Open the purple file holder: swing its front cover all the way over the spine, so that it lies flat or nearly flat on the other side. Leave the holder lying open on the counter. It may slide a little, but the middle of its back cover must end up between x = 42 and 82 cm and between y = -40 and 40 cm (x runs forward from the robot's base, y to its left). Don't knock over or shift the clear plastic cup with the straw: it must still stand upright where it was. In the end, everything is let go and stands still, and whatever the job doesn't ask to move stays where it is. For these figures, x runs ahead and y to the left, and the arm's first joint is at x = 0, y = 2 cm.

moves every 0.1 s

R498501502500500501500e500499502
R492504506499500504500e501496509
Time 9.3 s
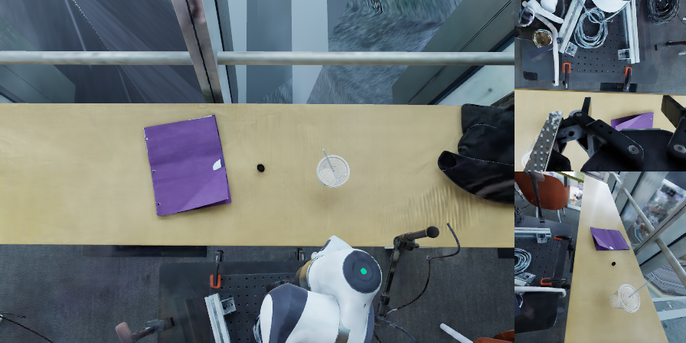C580 R521777230474595485405472486088e512704124

R483508513498499508500e501491519
R472514522497499514500e502486533
R464520532497499519500e502482547
R459525542497500523500e503479562
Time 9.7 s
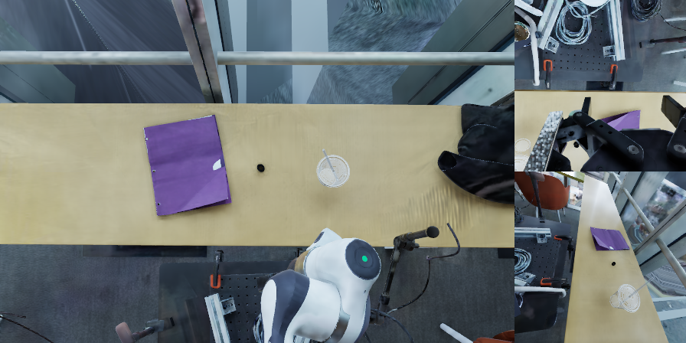C580 R513781235461591483410459487088e512701131

R457530551496502525500e503479575
R456534558496504527500e504482586
R458539565496507528500e504486596
R461545570497510528500e503493603
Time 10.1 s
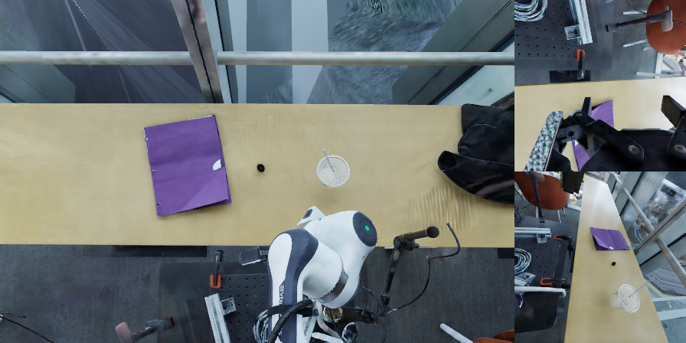C580 R497790248437576483424435494088e513697151

R467553574497513526500e502501607
R474561575498516524500e501511609
R482569575498518520500e500520608
R490576571498520517500e499528604
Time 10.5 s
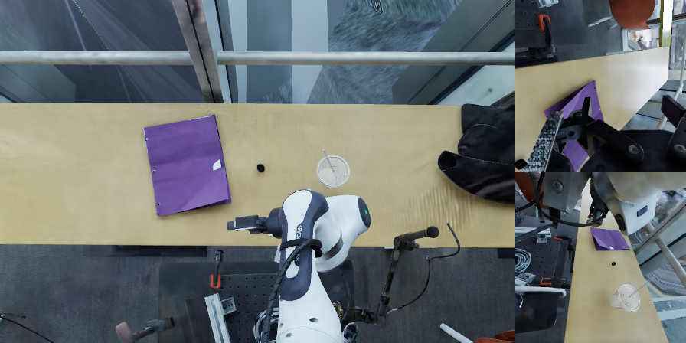C580 R488808267418557494443418508088e513698179

R498582566498521513500e498536598
R505586559499522509500e497541590
R511588551499521506500e496544580
R515585542499520503500e496545570
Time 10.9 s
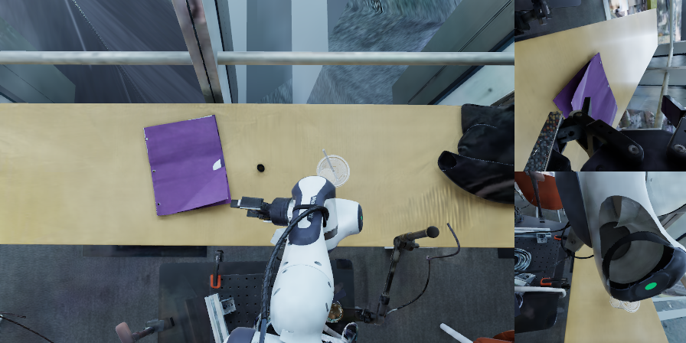C580 R487832282413547512456413522088e512708203

R517578534499518500500e495543559
R517567527499515499500e495539547
R515553521500512498500e495531535
R512536517500508498500e496522523
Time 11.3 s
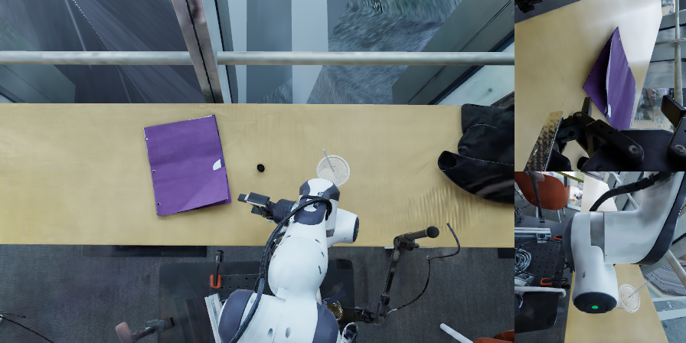C580 R491852287415547524461413531088e512719217

R509519513501505497500e496513513
R506508512502503498500
R505501510502502498500
R504500509
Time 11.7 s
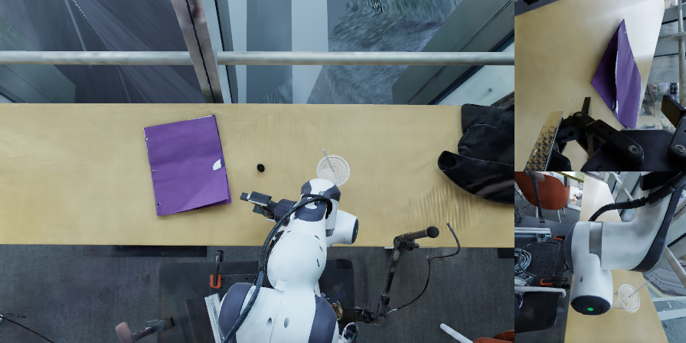C580 R492855288416548526461414532088e512721219

R503500508
R503500507
R502501505
R501501503
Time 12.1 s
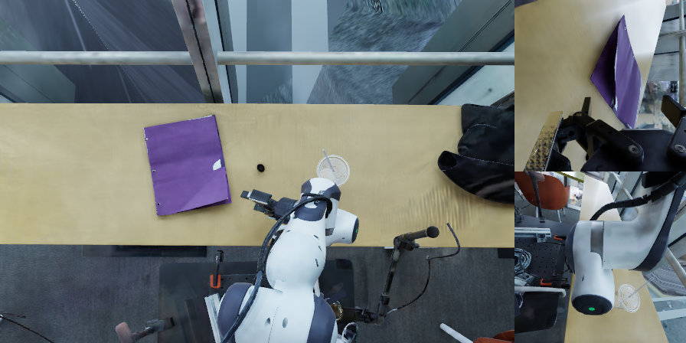C580 R493855290417548527460414531088e511721219

R501501501
hold
hold
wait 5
R491509503500500500460
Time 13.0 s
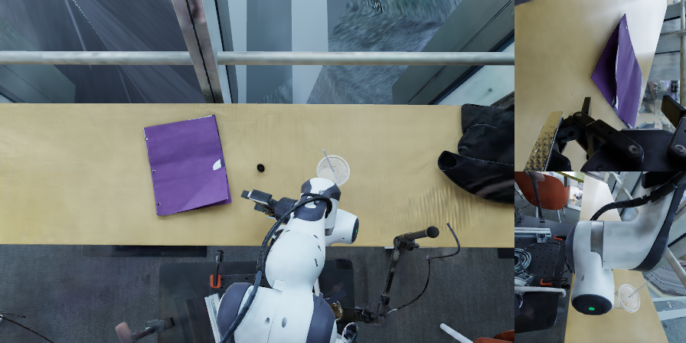C580 R493856290417549528460414531087e511722220

R483518505500499500460
R473527507500499500460
R466533508499499500465
R463531510499499500475
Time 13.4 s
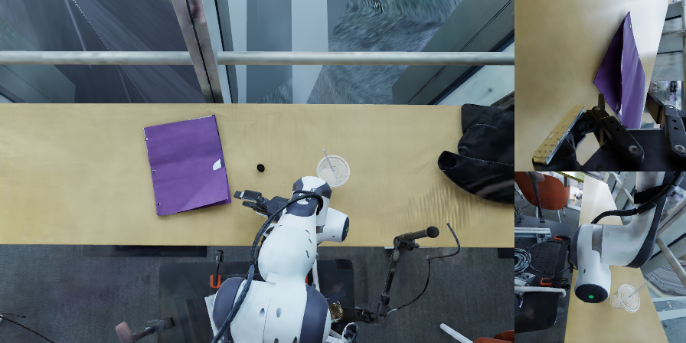C580 R488860291417548528460414531056e509725222

R462528511499499500484
R466519512500499500494
R470512512
R476506511
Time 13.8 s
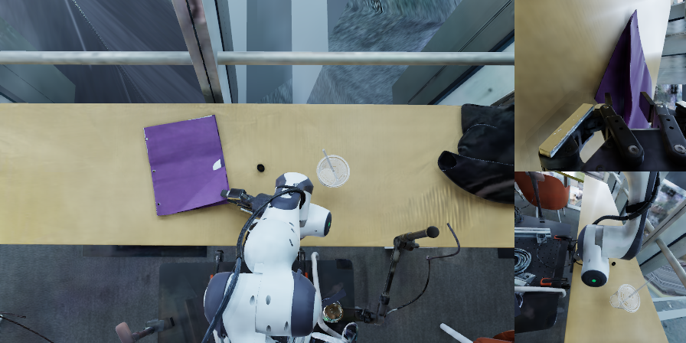C580 R477868294417548527460414531040e504730226

R480502510
R487499507500501500486
R493498504500501500486
R495492502499501499463
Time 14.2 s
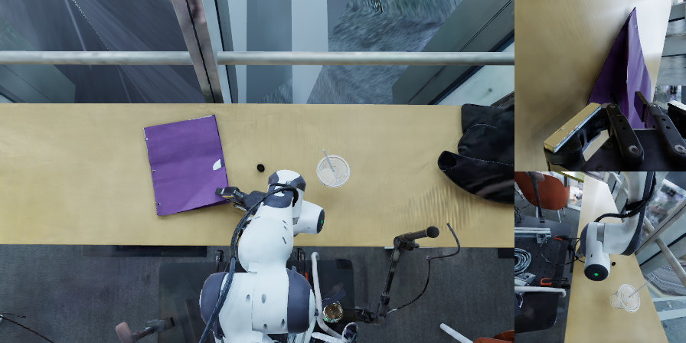C580 R472868296417548527460414530027e502730227

R495485501499501499473
R492477500500501495475
R490470499501501491484
R486459496502501485493
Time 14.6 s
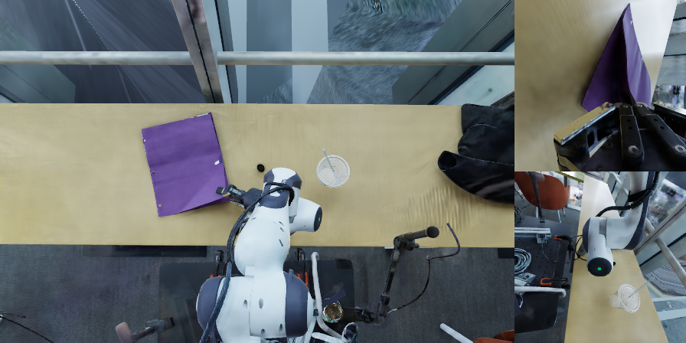C580 R471865298420553528454416528002e500727224

R484452491502501480500
R480447487503501477500
R478445484503501476500
R476447481503501476499
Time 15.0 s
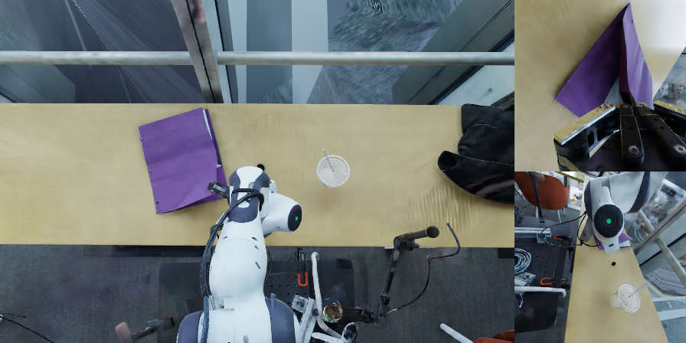C580 R465854299435569531436428525002e494715211

R476449479503501477499
R480458479502500481499
R485467481502500484499
R494479485501500490499
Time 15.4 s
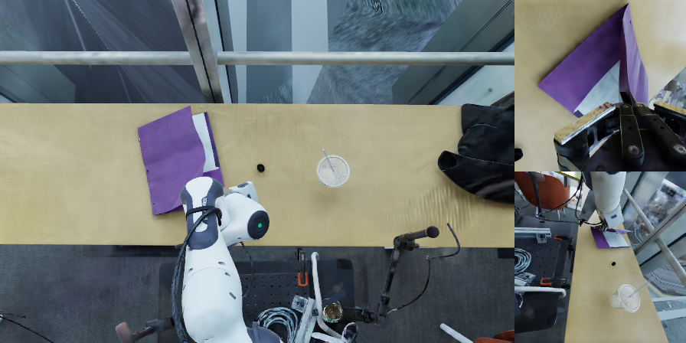C580 R457843296450579535423441523002e490707199

R501488488500500495499
R505494490
R506496492
R506495493
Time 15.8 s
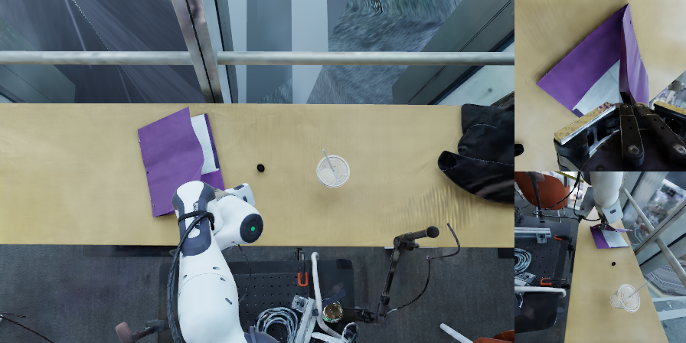C580 R457842295452580535421443522002e490706197

R505494494
R504494494
R502494495
R500496497
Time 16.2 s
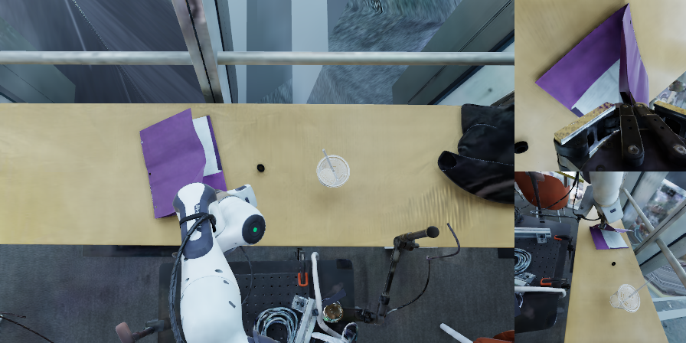C580 R459841294452581535421443523002e491705195

R499498498
hold
R499502500
R499502501
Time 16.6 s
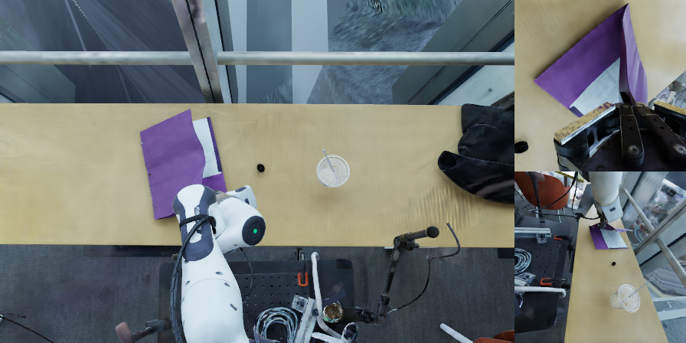C580 R458840293452581534421443523002e492705195

R499502501
R500502502
R500502502
R500502502
R500502502
R500502502
R500502502
R500502502
R500501502
R500501502
R499500502
R499500502
R499500502
hold
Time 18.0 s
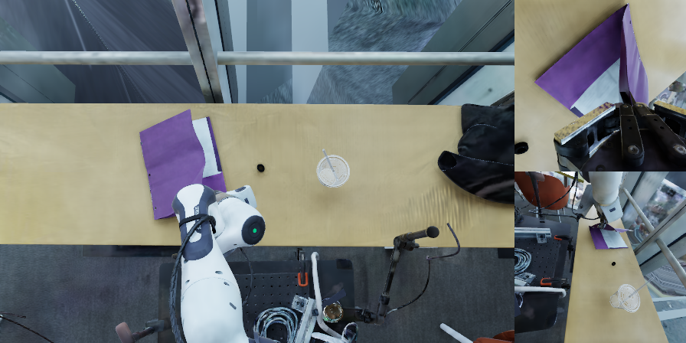C580 R458840293452581534421443523002e492705195

hold
hold
hold
hold
R490489498502500492499
